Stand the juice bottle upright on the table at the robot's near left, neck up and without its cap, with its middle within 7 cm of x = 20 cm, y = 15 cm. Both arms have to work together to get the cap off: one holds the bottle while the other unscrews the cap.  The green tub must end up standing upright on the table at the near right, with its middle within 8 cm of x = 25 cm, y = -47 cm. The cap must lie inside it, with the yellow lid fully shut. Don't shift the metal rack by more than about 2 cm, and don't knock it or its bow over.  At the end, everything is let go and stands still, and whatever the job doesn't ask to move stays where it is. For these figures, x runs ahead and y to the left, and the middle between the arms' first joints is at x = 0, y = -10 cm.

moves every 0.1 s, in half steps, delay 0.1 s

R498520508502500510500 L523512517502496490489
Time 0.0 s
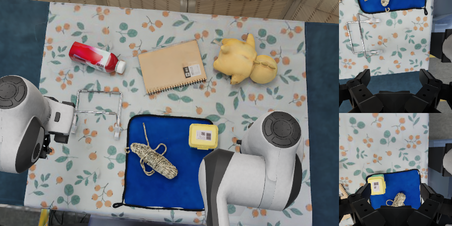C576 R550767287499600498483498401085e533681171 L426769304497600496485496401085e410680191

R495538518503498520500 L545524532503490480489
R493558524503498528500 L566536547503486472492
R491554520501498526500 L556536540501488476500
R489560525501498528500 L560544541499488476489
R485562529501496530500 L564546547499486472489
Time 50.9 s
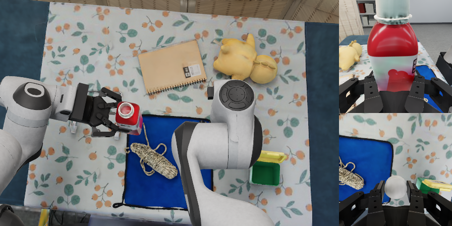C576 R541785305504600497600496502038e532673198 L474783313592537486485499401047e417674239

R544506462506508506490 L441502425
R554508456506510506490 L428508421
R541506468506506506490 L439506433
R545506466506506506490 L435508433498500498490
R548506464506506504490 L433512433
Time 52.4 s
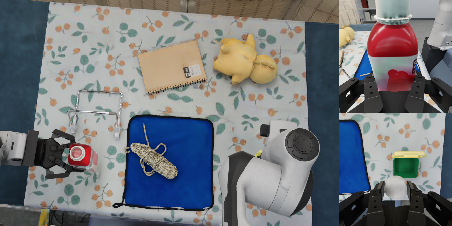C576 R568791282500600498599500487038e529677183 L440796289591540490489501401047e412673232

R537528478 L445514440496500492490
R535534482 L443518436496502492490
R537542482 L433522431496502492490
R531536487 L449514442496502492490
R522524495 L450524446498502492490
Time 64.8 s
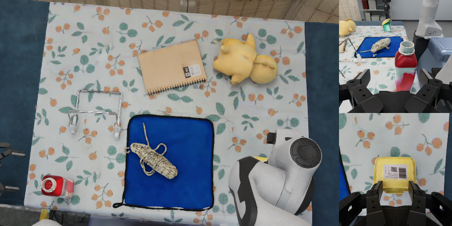C576 R575813281500600498599500487045e539673203 L399799283592537490490499401085e393678244

R499532486
R502528492
R502530492
R504530492
R504530492
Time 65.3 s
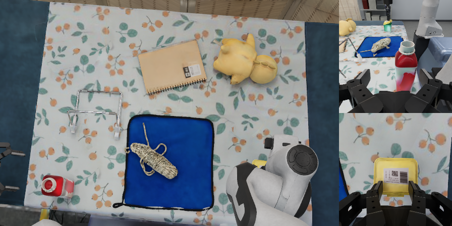C576 R574816280500600499599499487045e540673205 L399799283592537491490499400085e393678244

R504530494
R504530496
R504528496
R504528496
R502524496
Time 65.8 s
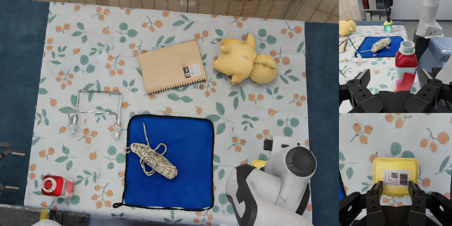C576 R575819279500600499599500487045e541673208 L399799283592537491490499400085e393678244

R502520498
R502514498
R502512498
R502510498
R502510498
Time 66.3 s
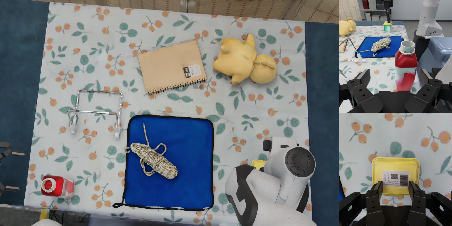C576 R575820279500600499599499487045e542673210 L399799283592537491490499400085e393678244

R502510498
R500508498
R498508496
R498508496
R498508496
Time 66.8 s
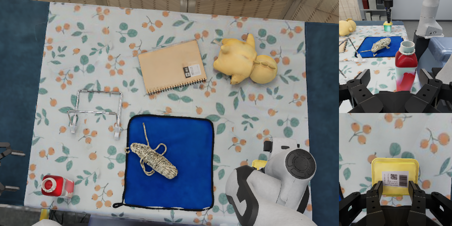C576 R575821279501600500599499488046e541673209 L399799283592537491490499400085e393678244

R498508496
R498508496
R498508496
R498476498
R498444498
R498410506498500502515
R499378514500500502515
R501356526502500500536
R497348532502500500528
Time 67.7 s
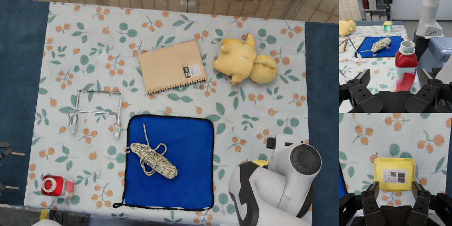C576 R576810281500600499599500488060e539673201 L399799283592537491490499400085e393678244

R493384520502500500525
R488424511500500500518
R486462499498502502510
R486482493
R486488495
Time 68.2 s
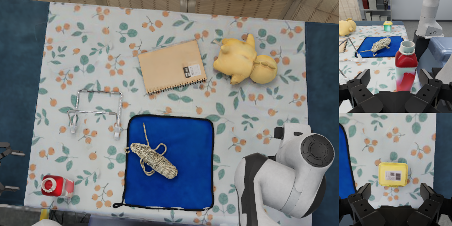C576 R577797285501600502599499489085e535674191 L399799283592537491490499400085e393678244

R486488495
R488486499
R492486500
R494488502
R496492502
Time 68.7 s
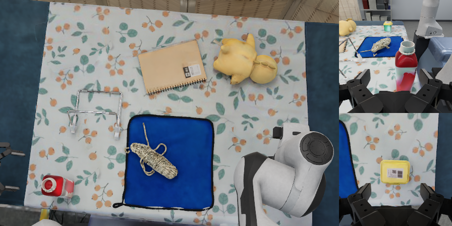C576 R576796284500600500599500488085e534675190 L399799283592537491490499400085e393678244

R498498500
hold
hold
hold
hold
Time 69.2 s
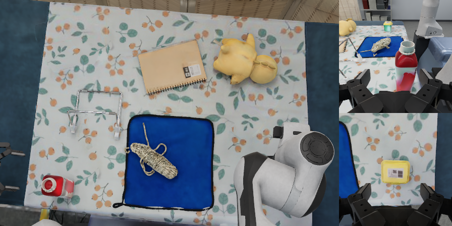C576 R576795284500600500599500488085e534675189 L399799283592537491490499400085e393678244

hold
hold
hold
hold
hold
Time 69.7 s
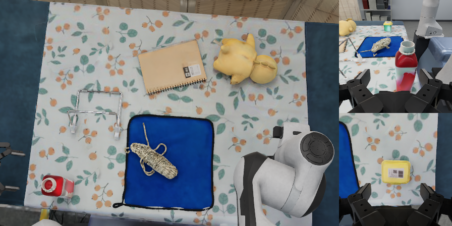C576 R575795284500600500599500488085e534675189 L399799283592537491490499400085e393678244

hold
hold
hold
hold
hold
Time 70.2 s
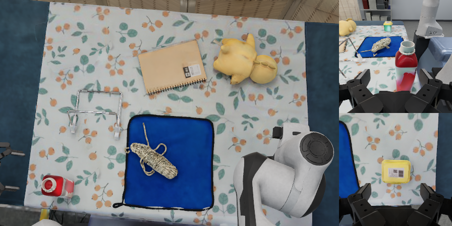C576 R575796284500600500599500488085e534675189 L399799283592537491490499400085e393678244

hold
hold
hold
hold
hold
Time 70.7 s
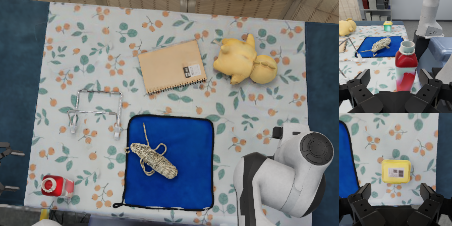C576 R575796284499600500599500488085e534675189 L399799283592537491490499400085e393678244

done
